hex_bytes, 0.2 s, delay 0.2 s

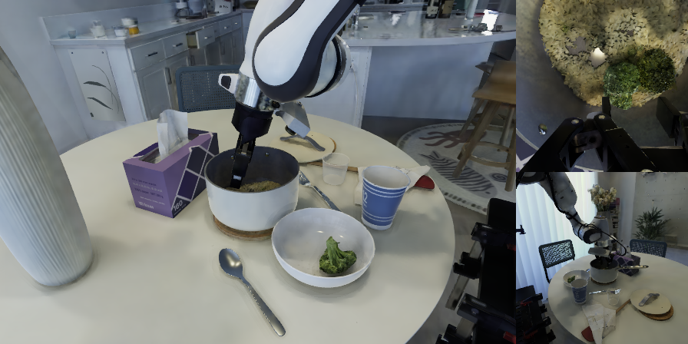R -56 335 546, -28 96 0, -6 -2 -100, 50. Camera 435, -2 51 86, 100 3 0

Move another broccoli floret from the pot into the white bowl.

8008018868008008006FF
